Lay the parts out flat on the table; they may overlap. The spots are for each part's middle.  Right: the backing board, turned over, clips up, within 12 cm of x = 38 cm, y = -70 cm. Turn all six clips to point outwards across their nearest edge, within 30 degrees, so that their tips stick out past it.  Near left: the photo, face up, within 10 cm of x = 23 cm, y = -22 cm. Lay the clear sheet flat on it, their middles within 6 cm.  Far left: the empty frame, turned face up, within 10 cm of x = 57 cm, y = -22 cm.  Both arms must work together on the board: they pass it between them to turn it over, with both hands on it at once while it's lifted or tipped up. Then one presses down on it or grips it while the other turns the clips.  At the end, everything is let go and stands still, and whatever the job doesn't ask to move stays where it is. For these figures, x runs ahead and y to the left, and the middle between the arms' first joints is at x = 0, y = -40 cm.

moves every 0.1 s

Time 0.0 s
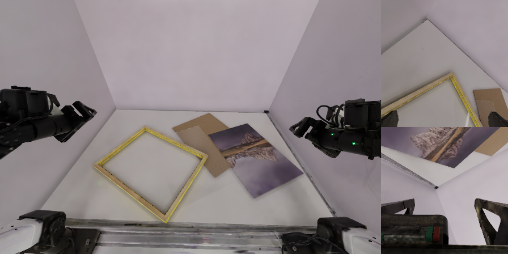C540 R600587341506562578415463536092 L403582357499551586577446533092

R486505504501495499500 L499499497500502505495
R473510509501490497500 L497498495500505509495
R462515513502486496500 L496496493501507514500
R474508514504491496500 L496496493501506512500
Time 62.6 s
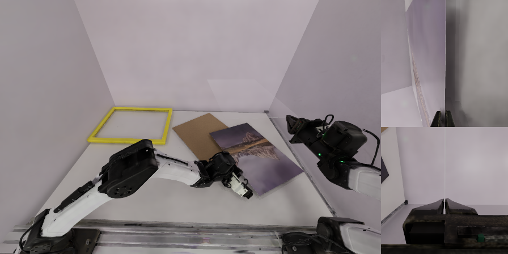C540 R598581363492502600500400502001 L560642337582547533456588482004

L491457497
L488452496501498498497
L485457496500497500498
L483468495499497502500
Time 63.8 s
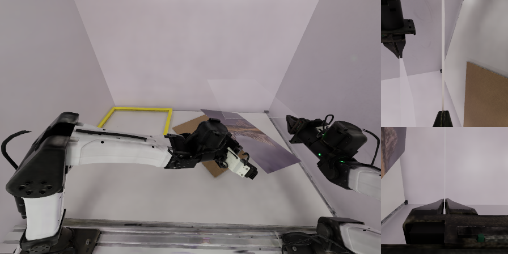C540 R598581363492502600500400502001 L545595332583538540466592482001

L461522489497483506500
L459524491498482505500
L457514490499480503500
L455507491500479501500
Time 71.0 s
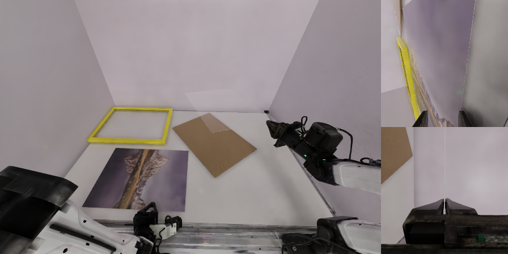C540 R580590365470509595498400509001 L466643302504549587498587451035

R463494508505484498499 L504491507503502502508
R460494510505483498499 L503494499503502502500
R458491510506482498499 L503494493503502501500
R462489510507484498499 L503494491503502502500
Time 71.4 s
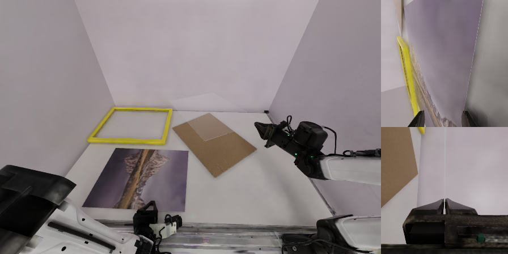C540 R569594368456511589496401511001 L466642302504550587499587450039

R459493509506483498499 L504487489503502502500
R457495508506482498499 L504480489504503502500
R462494508506484499499 L505478491504503501500
R459497507505482499499 L506467494506504500500
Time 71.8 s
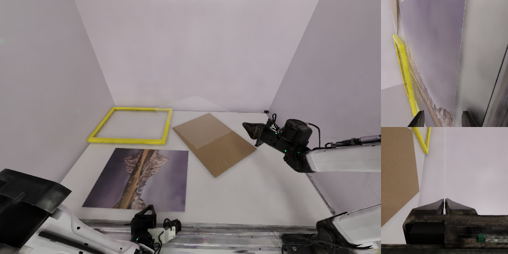C540 R558597370443512581494401510001 L465642298501553585498585447039

R457498505505481499499 L507456496507504500500
R461497505505483499499 L508453498508505500500
R458500502505482499499 L512441505508507498500
R457502500504481499499 L514433514509508496500
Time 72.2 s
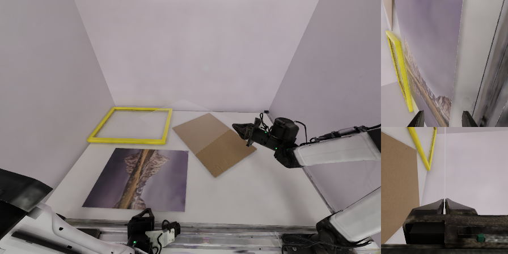C540 R546600371431513571492401510001 L464637294500559581500581441039

R462501501505483499499 L514435517509508496500
R461502499504483499499 L517432523508510495500
R462503498504483499499 L517434531507510496500
R460505497504482499499 L517431536505510495500
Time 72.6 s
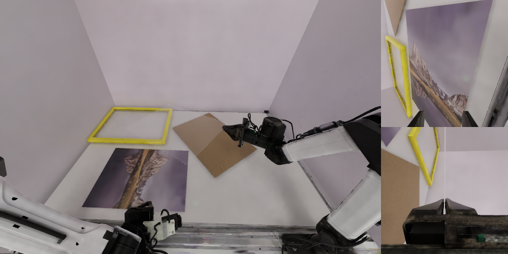C540 R535603370421513560490401509001 L467626297507565576505575435039

R458507496504481499499 L519429537504510493500
R459509494503481499499 L520430536504511492500
R460510493503482499499 L520431535505510493500
R459510491503481499499 L518432536505510493500
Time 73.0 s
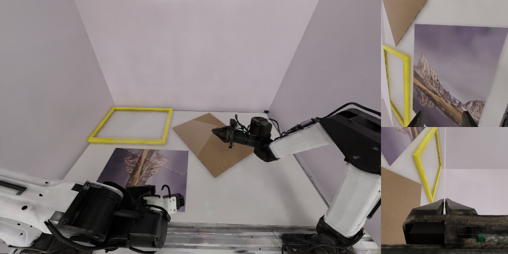C540 R524607369413514547488401508001 L471613303517573567507566426039

R459512490502481499499 L517431537504509493500
R460513489502481499499 L514432537504508492500
R458516488501480499499 L508444531507505495500
R457519486501480498499 L503457523510504498500
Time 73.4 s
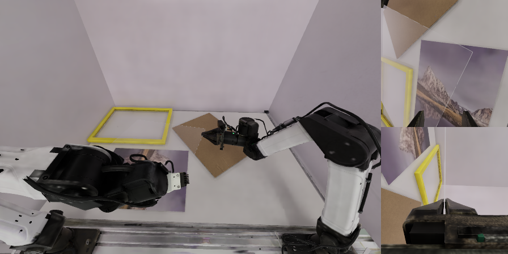C540 R512610367406514533487401504001 L476602309528577558508558419039

R461519487500481498499 L498469518513502500500
R461521485499481497499 L495473518514500501500
R461523485498480497499 L495471520515498500500
R465523487498482497499 L494471521515497500500
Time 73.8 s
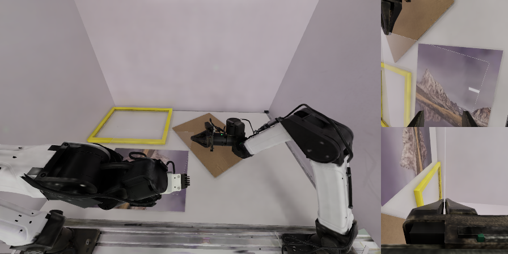C540 R499614364402514517486401501001 L477602308529578555504557418039

R468530486497483496499 L494472521515496499500
R472535485497484496499 L493475520514495499500
R481540489497488495499 L491482518513495501500
R489543491497491495499 L493489515511495502500
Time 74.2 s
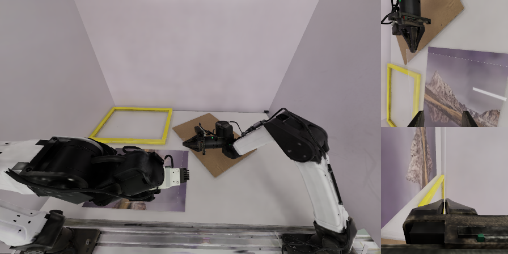C540 R491623361401516506484401500001 L477596310531574560505562421039

R497534493497494496499 L494494512509495502500
R500529495498495493499 L495497510506496502500
R500524497499496491499 L496498507504497502500
R500524497499496490499 L497500504502498501500
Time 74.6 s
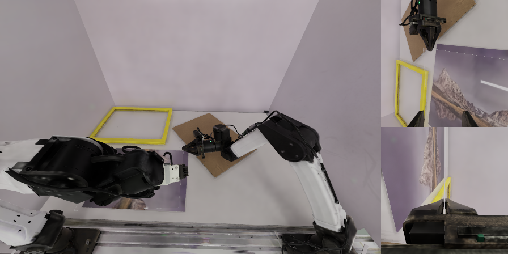C540 R490628361402519504481402499001 L476594313529570565507566426039

R502526496497497490499 L499501501
R504530495497497488499 L500502500
R505533495497498487499 L500503499
R505534495497498486499 L501503499
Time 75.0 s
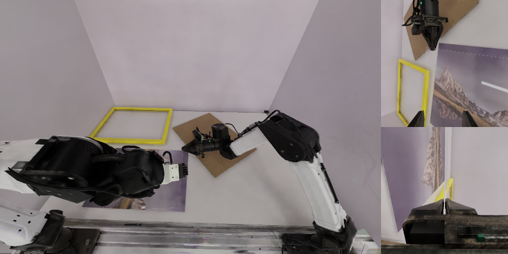C540 R490630361402522503478402499002 L476594313528569566507567426039

R506535494497498485499 L500503499
R506536494497498485499 L500503499
R506536494497498485499 L500503499
R506534494497499486498 L500503499
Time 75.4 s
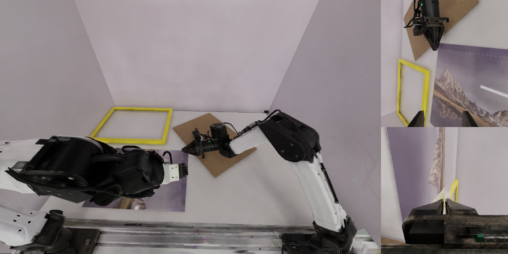C540 R490632361404527501473404499002 L476594313528569566507567426039

R506532494497499487498 L500503499
R506530494497500489498 L500503499
R506528494497500489498 L500503499
R505527494497500490498 L500503499
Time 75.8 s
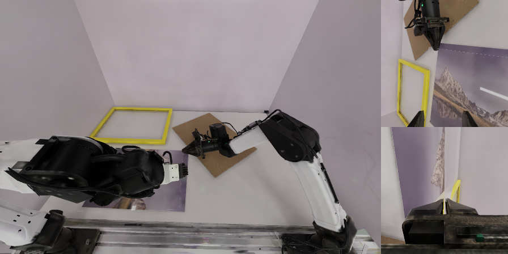C540 R490633361404529501471404499002 L476594313528569566507567426039

R506527494497500490498 L500503499
R505525494497500491498 L500503499
R505522495497500492498 L500502499
R504518495497500493498 L500502499
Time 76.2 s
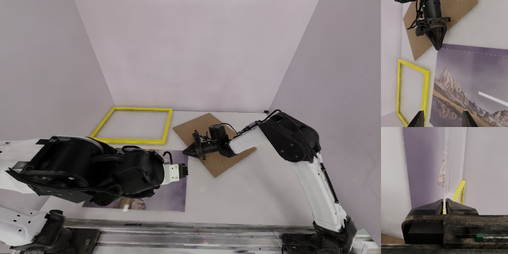C540 R491636361405533501467405499003 L476594313528570566507567426039

R503515496497500495498 L500502499
R502511497497500497497
R502508498497500498497
R501506498497500499497
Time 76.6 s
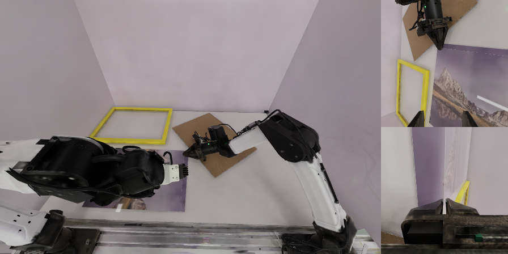C540 R492638360407536501464407499003 L476594313528570566507567426039

R501505498497500499497
R501503499
hold
hold
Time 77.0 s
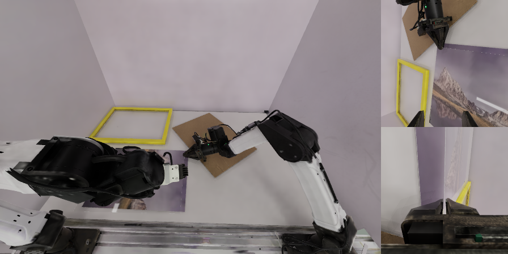C540 R492640360407537500463407499003 L476595313528570566507567426039

hold
R498500499497500497514
R496501499498500494513
R494499499499500492527
R491491501502499493516
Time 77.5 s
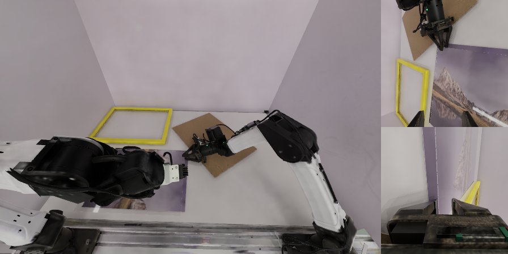C540 R491643360410545500456410503025 L476595313528570566507567426039

R495489500502498495519
R503493498501499494509
R514494498500500496506
R522495499499501497500
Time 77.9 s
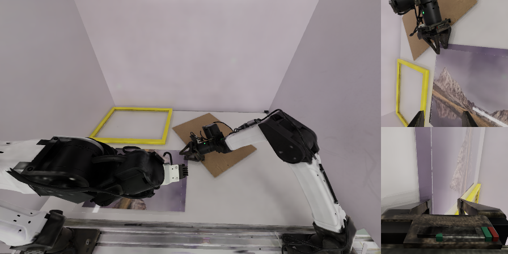C540 R490641360412548499452412499038 L476595313528570566507567426039

R524482499
R524469498
R523455500
R520443501
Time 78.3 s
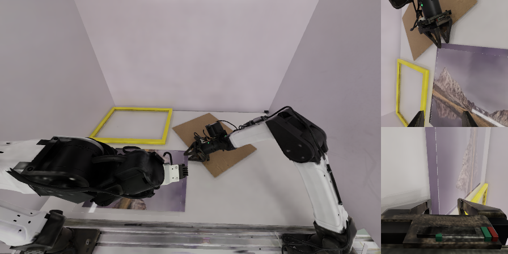C540 R495641358415553498447415504039 L476595313528570566507567426039

R525438504504505505500 L508505504499505503496
R533438507506508507500 L515509507498511506500
R537445508507511508500 L520512509498514507500
R540452511506513508500 L523511510498516507495
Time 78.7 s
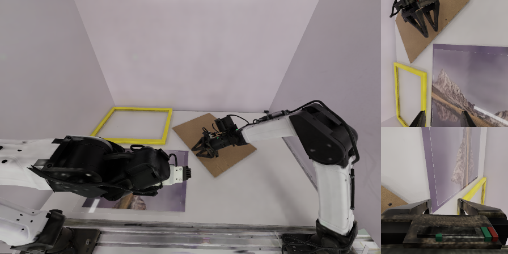C540 R506631357417556504445417510039 L478599315527573562498565424036

R540455512507514508500 L526508508498518506495
R540454513508515509500 L528507508498519505500
R528454514510512510500 L524501506498516503500
R529453516511512510500 L526498507498516502495
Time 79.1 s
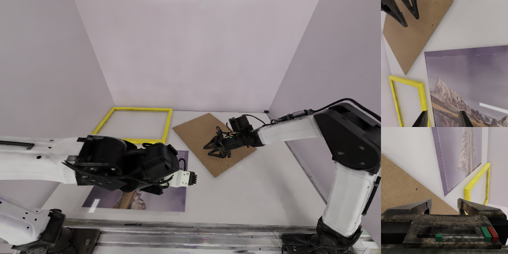C540 R519628358419557514445418519039 L482605317528579555482561423031

R531454515511513510500 L528495508498517502495
R539456514510515510500 L532496510498518502500
R530458514510512510500 L527495508499515501500
R530459515511512510500 L527496507499516501494
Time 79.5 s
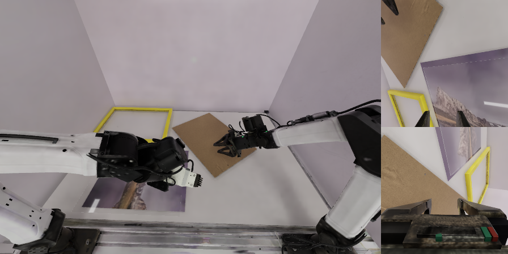C540 R530625359422557526449418525039 L488609319529582549469556423027

R532462514511512509500 L528495508499517501494
R541465511510514508500 L531496511499519502500
R531464512511512508500 L526494509499515500500
R531465513512512508500 L526495508499516501495
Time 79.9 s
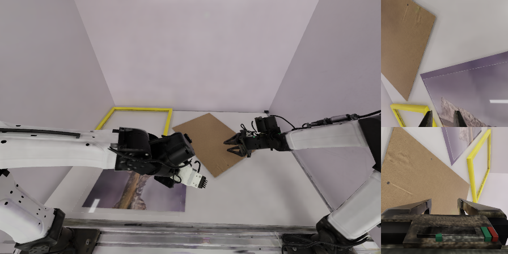C540 R542623360426556536452418531039 L493612321530585543456552427022

R532469512512512508500 L527495507499517501495
R541473511511514508500 L531497510498519502500
R533472512512512507500 L523497508499515502500
R531471513513511507500 L522498507498516503495
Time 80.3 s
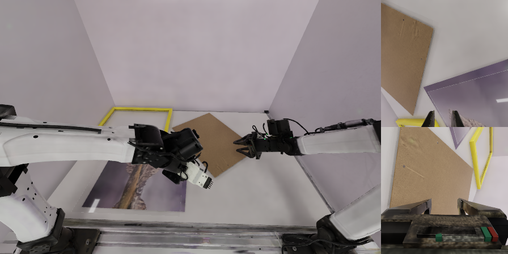C540 R554624361431556545457418537039 L499615324531588537445548432017

R531473513514511507500 L522498506498517503495
R541477513513514506500 L525499508497518504500
R533476512513511506500 L518500507498515504500
R532475512513511506500 L516502505497515505500
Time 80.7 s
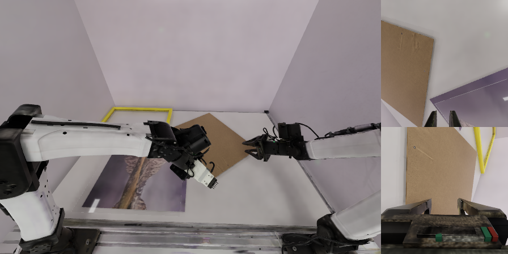C540 R565626362437556554463417542039 L505617326531590531435544438014

R533476513514511505500 L517501505497517506500
R541479512514514505500 L522501507496518506500
R533477512514511505500 L516501506497515505500
R531480512514510504500 L514504505496517506493
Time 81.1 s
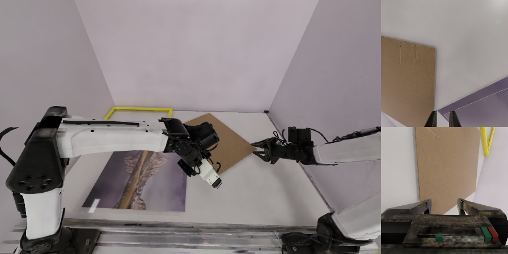C540 R576629362444556561469417547039 L511620329530592526427540444014

R532483513515510504500 L515505504496519507493
R533487512514510503500 L520503506496519506500
R524501511513507503500 L520509507496519507496
R511512510512503503500 L517514506495519508500
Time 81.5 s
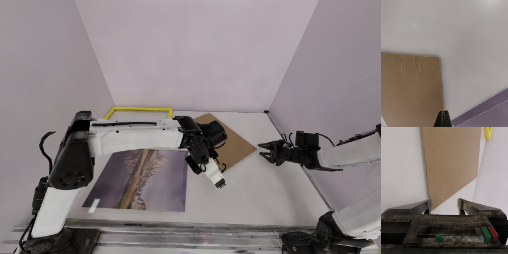C540 R585633363451554568474416548039 L518624332527594519416533456000

R503508509512501503500 L513509503495516507500
R502505510513501503500 L512513503496513506500
R502497514516500502500 L511516503496511505500
R503495515516500502500 L513519504497508503500
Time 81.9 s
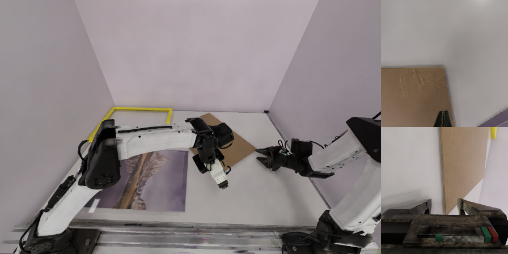C540 R585641364451551570474414545039 L524630334523596515411527464000

R502497509512500502500 L512520504497506501500
R502500502507501502500 L508517503497505501500
R503500498503502502500 L506506502498504499500
R503502496 L509500504498503498500
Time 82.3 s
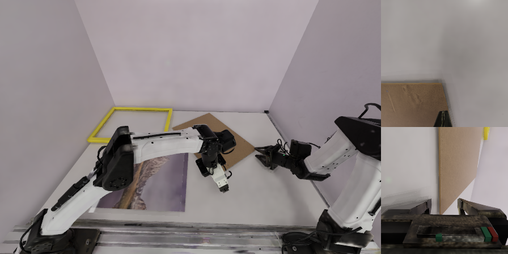C540 R585641367450545574474411537039 L525638334520597513409524465000

R503503495 L508498504498503497500
R503504495 L509500504498503497500
R503505494499502502500 L505504502498503499500
R502506494498502502500 L507503503499503498500
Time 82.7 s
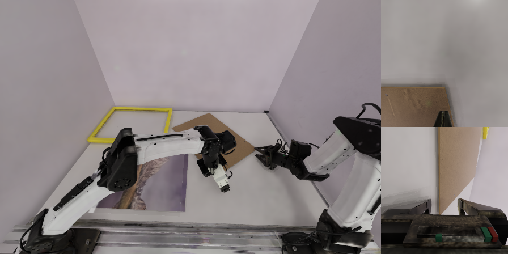C540 R585641367450544574474410536039 L527640335521597512409524465000

R502507493498502502500 L508501503499503498500
R502508493497502502500 L509500503499503497500
R502508492497502502500 L509497503499503497500
R502508491496502502500 L507495502499503497500
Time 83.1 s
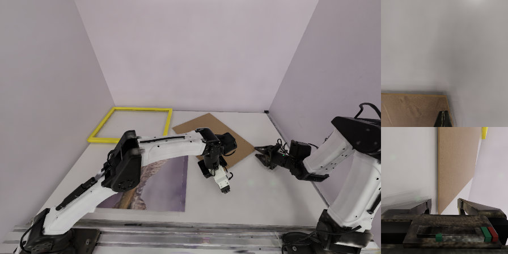C540 R586641368450543575474410534039 L528643336520597512409523465000

R502508491496502502500 L506493502499503497500
R502509491496502502500 L505492501499503497500
R502509491496502502500 L505492501499503497500
R502508491496501502500 L505492501499503497500
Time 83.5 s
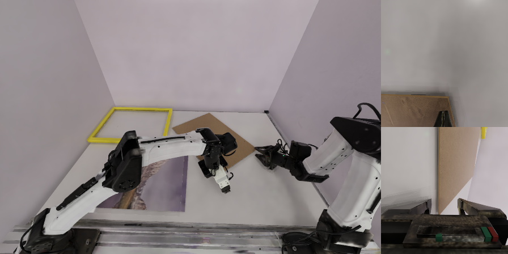C540 R586641367450542576474409533039 L529643336521597512409524466000

R502507492496501502500 L504492502499502498500
R501507493496501502500 L502495501
R501507493495501502500
R501507494496500501500 L495503497
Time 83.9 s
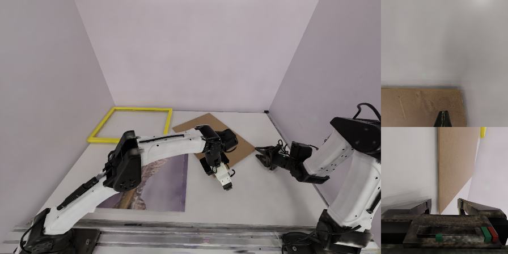C540 R586641367451542576475409534039 L531640337525596512410528467000

R500507495496500501500 L496504497
R500507495496500501500 L497504498
R500507495496500501500 L498503499
R500507495496500501500 L498503499
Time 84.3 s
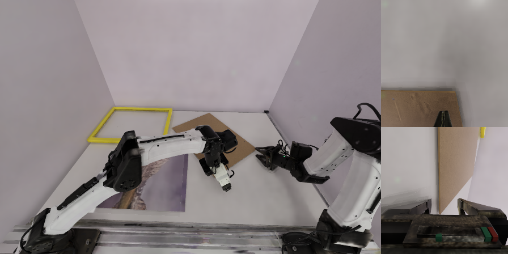C540 R586641367451542576475409534039 L530641336523597511409526467000

R500507495496500500500
R500507495496500500500
R500507496496500500500
R500507496496500500500
R500507496496500500500
R500507496496500500500
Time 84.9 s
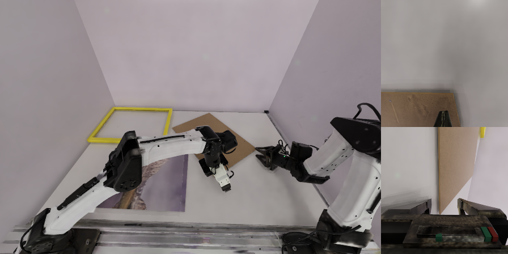C540 R586641367450542576476409534039 L529642336522597510409525467000

R500507495496500500500
R500507496496500500500 L501497501
R500507495496500500500 L501496501
R500507496496500500500 L502496501
R500507496496500500500 L500500503
R500507496496500500500 L498504505
R500507496496500500500 L498507506
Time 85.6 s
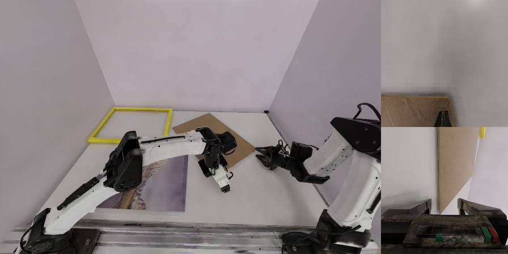C540 R586641367450542576476409534039 L528644336521597510408523467000

R500507496496500500500 L499507507
R500507496496500500500 L504503508502500496500
R500507496496500500500 L505505508502500496500
R500507496496500500500 L505504508502500497500
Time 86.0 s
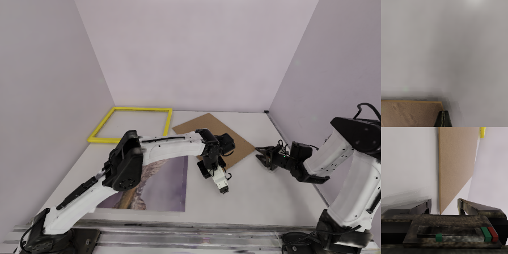C540 R586641367450542576476409534039 L527646336521597510408523467000

R500507496496500500500 L506507508
R500507496496500500500 L505510507
R500507496496500500500 L504511506
R500507495496500500500 L504514506
